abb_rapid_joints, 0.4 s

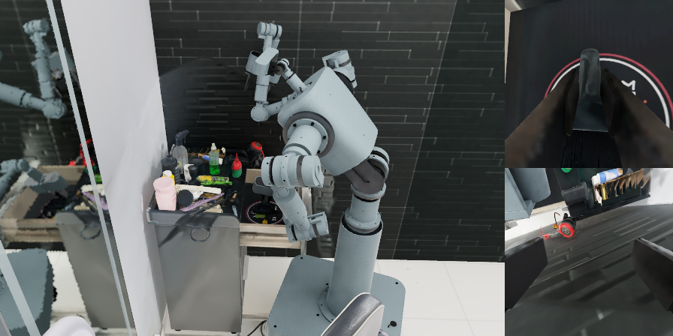R joints -157 -106 -70 -116 123 -149 35, 385 -392 354, 32 -1 -95, 95 2 32, 88. L joints -121 -115 162 -75 31 67 4, 260 -195 -92, 30 -38 -87, -94 -27 -21, 22. Camera -267 1395 1233, 29 -77 -56, -94 -35 0
T_ROB_R: MoveAbsJ [-156.6,-106.4,-70.4,-115.6,123.1,-148.5,35.2], vmax, fine, tool0;
T_ROB_R: g_MoveTo 87.7;
T_ROB_L: MoveAbsJ [-121.3,-115.2,161.9,-75.1,31.5,67.0,4.3], vmax, fine, tool0;
T_ROB_L: g_MoveTo 22.2;

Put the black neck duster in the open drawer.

T_ROB_R: g_MoveTo 87.5;
T_ROB_L: MoveAbsJ [-121.3,-115.2,161.9,-75.1,31.4,67.0,4.2], vmax, fine, tool0;
T_ROB_L: g_MoveTo 41.6;
